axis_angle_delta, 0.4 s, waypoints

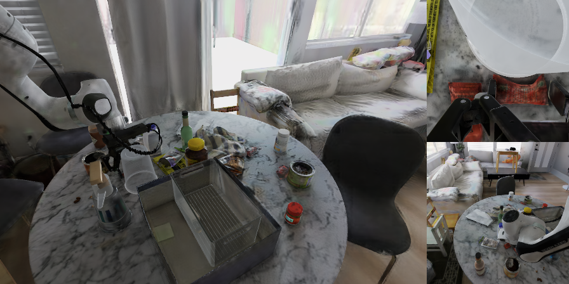R 551 92 9, -6 -31 -95, -99 17 0, 64. Camera 222 -515 583, 68 46 -57, 57 -82 1

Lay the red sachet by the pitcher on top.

position: 0.0 -0.2 0.3; rotation: 0.62 0.25 -0.74 0.1; gripper: 6.1
